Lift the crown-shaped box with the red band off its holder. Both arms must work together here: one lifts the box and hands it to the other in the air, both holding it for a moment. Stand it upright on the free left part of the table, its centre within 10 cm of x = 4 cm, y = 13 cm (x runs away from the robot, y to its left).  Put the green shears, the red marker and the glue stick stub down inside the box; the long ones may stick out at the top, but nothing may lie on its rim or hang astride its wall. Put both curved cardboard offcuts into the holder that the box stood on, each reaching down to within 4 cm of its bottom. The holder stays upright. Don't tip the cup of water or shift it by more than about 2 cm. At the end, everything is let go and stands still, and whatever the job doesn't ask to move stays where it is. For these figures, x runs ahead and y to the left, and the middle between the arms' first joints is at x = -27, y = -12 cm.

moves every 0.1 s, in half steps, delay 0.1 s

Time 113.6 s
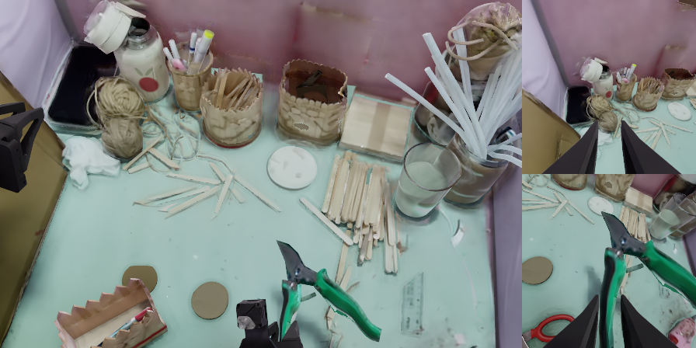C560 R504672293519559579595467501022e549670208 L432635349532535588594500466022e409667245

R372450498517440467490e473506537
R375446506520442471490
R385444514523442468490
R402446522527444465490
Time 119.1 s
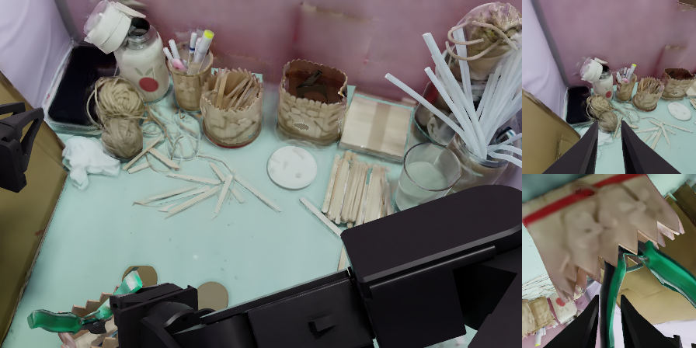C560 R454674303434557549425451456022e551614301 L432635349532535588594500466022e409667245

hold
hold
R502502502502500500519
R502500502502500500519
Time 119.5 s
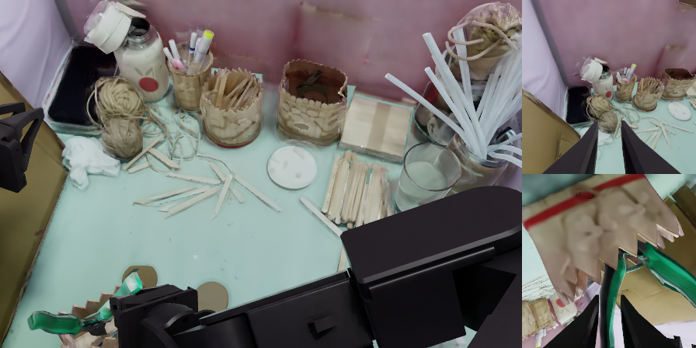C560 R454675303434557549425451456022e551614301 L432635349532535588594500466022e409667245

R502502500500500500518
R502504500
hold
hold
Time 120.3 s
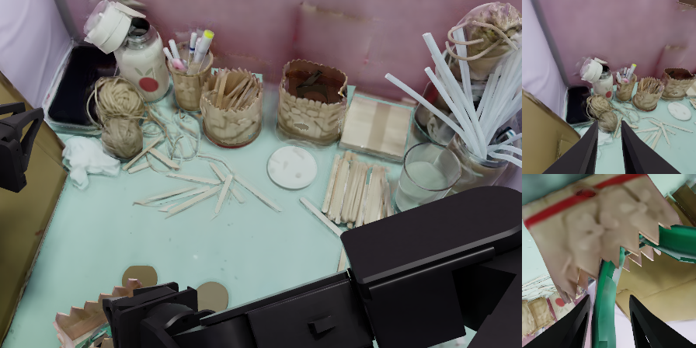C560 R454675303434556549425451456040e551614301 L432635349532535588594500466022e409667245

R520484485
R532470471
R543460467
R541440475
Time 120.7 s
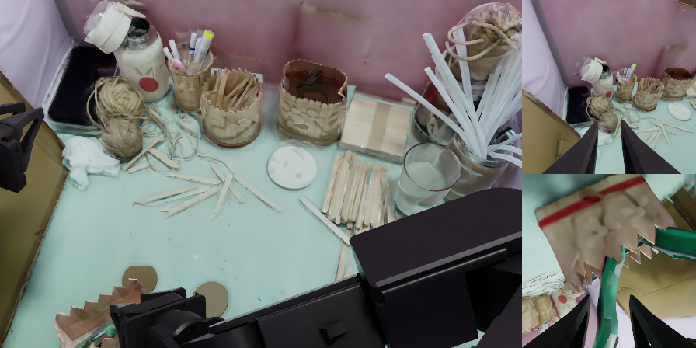C560 R458673300434557550425452456040e554613301 L432635349532535588594500466022e409667245

R535422490
R518412509
R510424515
R504454510
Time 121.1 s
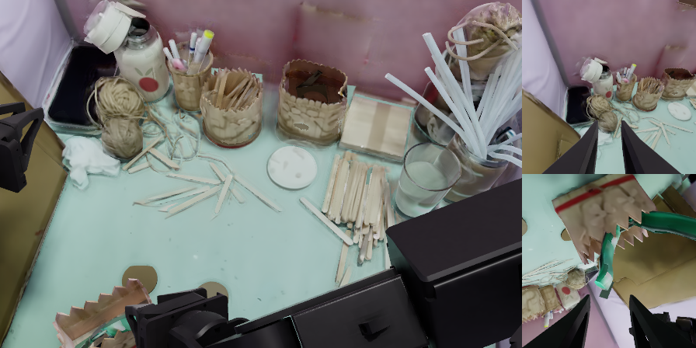C560 R464663298434558549425451456040e560608301 L432635349532535588594500466022e409667245

R503472508
R503484504
R503484504
R503484504
R503484504
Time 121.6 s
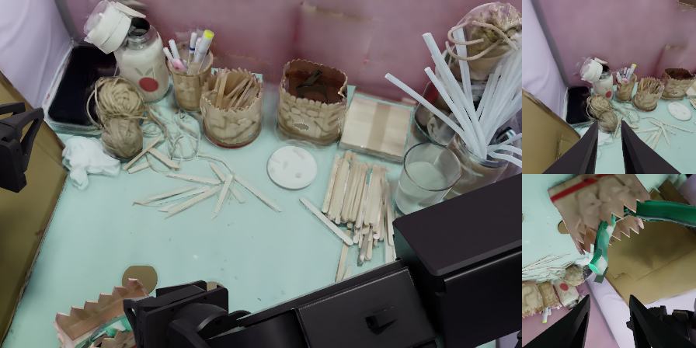C560 R464660298434557549425451456040e561606301 L432635349532535588594500466022e409667245

R503488504
R500494502
hold
hold
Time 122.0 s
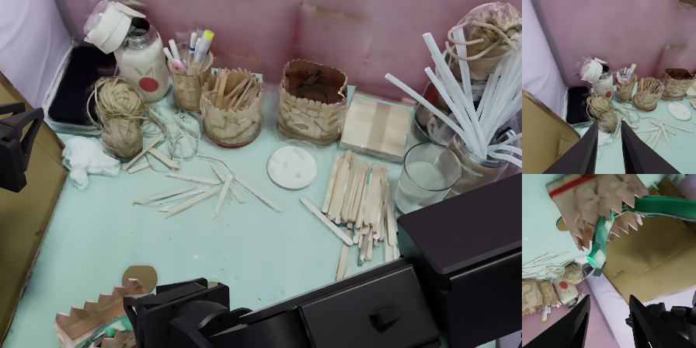C560 R465658299433556549425451455040e562605301 L432635349532535588594500466022e409667245

hold
hold
hold
hold
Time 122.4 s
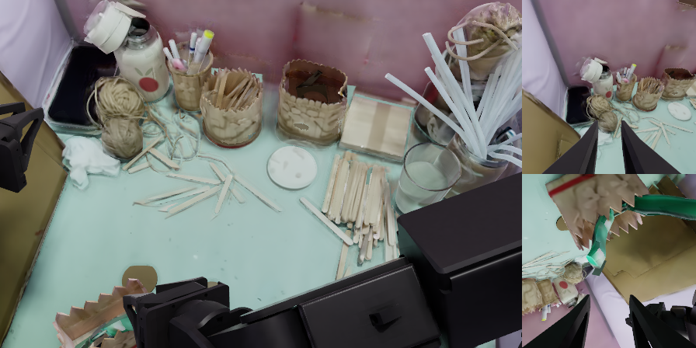C560 R465658299433556549425451455040e562605301 L432635349532535588594500466022e409667245

hold
hold
hold
hold
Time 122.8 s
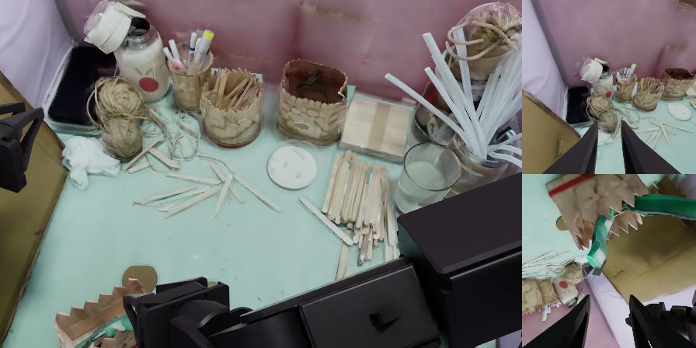C560 R465658299433556549425451455040e562605301 L432635349532535588594500466022e409667245

hold
hold
hold
hold
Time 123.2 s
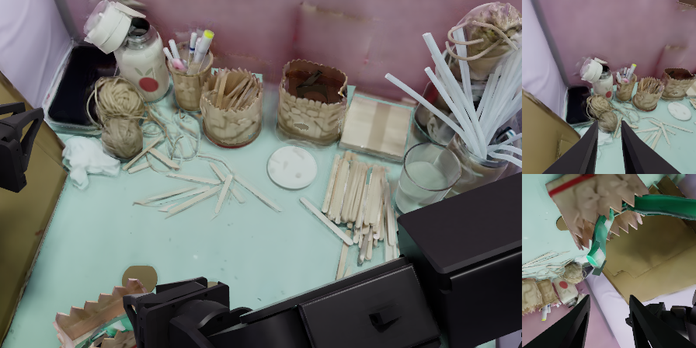C560 R465658299433556549425451455040e562605301 L432635349532535588594500466022e409667245

done
